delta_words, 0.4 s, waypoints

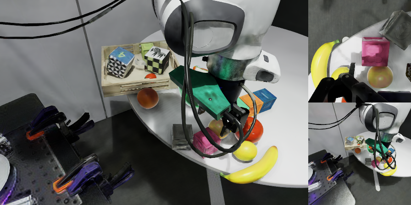R 144 409 339, -1 100 0, -51 0 86, 76. Camera 519, -1 70 71, 100 1 0

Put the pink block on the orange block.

R right 4 down 72 away 1 tipaway 0 open 1
